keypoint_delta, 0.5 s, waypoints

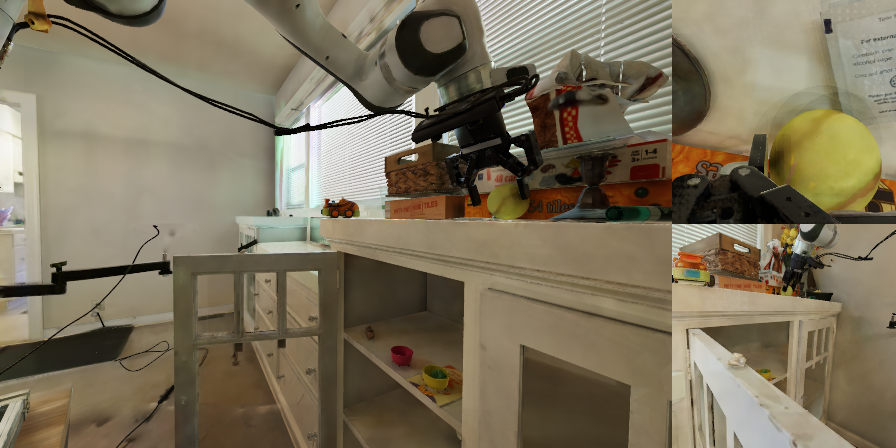R 290 -27 481, 38 91 15, -56 10 82, 78. Camera 394, 0 3 100, 100 0 0

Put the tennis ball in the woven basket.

R512510502508497498503498506
